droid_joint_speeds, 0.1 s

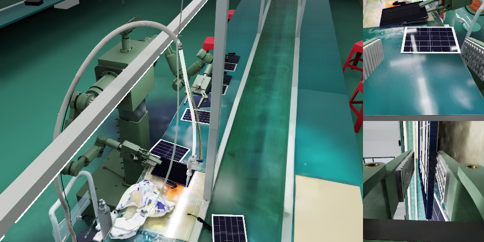R joints 87 -60 -9 105 -81 -94 17, 272 -262 37, 97 1 -26, -26 -1 -97, 24. L joints -106 -80 105 -124 -77 99 42, 330 129 188, -12 -87 -49, -99 14 0, 84. Camera 865 -1539 1277, -28 78 -56, 94 34 0

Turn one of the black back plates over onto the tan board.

[-0.03, 0.02, 0.13, 0.46, 0.42, 0.09, -0.46, 0.69, 0.00, 0.00, 0.00, 0.00, 0.00, 0.00, 0.00, 0.00]
